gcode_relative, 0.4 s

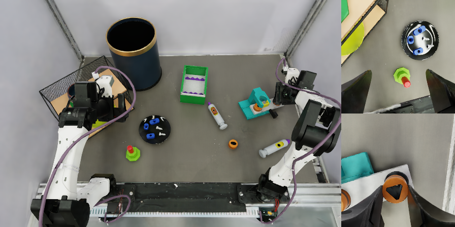R 421 -448 55, 64 2 -77, 3 -100 0, 38. L 259 266 224, 64 -23 -74, -17 -97 16, 88. Camera -157 31 965, 48 3 -87, 1 -100 -3

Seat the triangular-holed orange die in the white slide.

T1 G91 G1 X0.9 Y0.3 Z0.2 A-0.1 B0.0 C0.0 S0.0
